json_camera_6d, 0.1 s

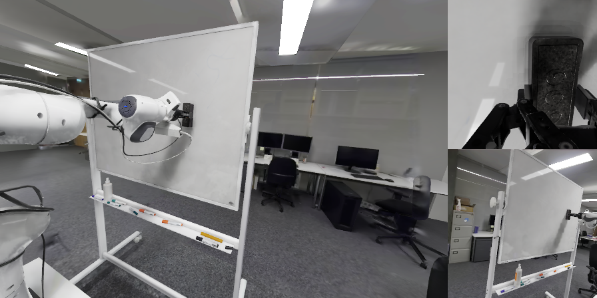R -200 -182 768, 31 -14 94, -95 -15 29, 51. Camera 669, 8 -98 -19
{"arm": {"position": [-0.200, -0.182, 0.768], "rotation": [-0.098, 0.978, 0.183, -0.947, -0.148, 0.286], "gripper": 0.051}}

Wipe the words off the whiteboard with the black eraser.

{"arm": {"position": [-0.191, -0.179, 0.766], "rotation": [-0.080, 0.982, 0.173, -0.959, -0.123, 0.257], "gripper": 0.014}}
